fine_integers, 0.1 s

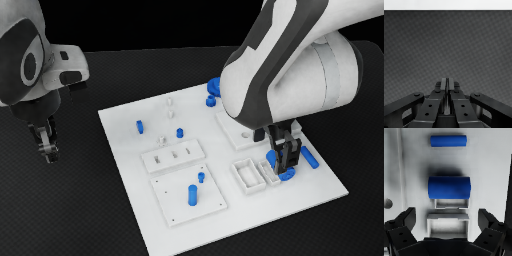R 426 -175 66, 1 -2 -100, -95 -31 0, 76. L 409 208 109, 0 0 -100, -95 -31 0, 1. Camera -119 -2 700, 70 -4 -72, -5 -100 0
42551,-17463,6605,25277,-18442,253,7616,40884,20751,10927,25449,-18403,0,126

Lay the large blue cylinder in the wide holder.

42771,-18656,6384,25445,-18482,-17,7631,40899,20754,10932,25450,-18411,12,4
